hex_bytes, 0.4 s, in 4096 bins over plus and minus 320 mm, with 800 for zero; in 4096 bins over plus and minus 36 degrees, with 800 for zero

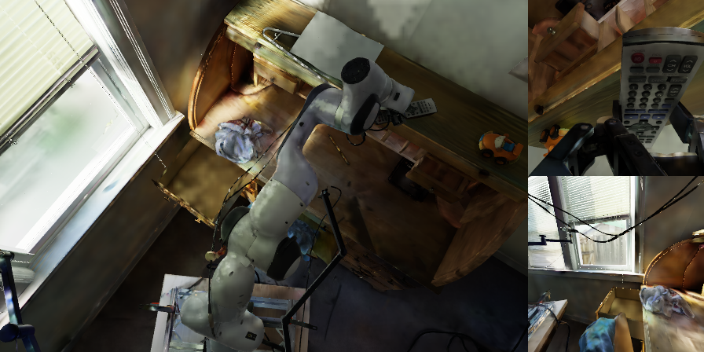R 416 968 533, 61 79 12, -20 1 98, 48. Camera 1666, 0 95 32, 100 0 0

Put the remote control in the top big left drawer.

8378247D67AA818745E87
